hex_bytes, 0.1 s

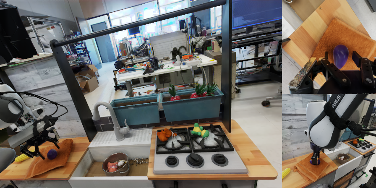R -512 388 488, 10 99 8, -73 13 -67, 63. Camera 443, -8 37 93, 98 21 0

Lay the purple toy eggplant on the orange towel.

80580A7FD8008008004E1
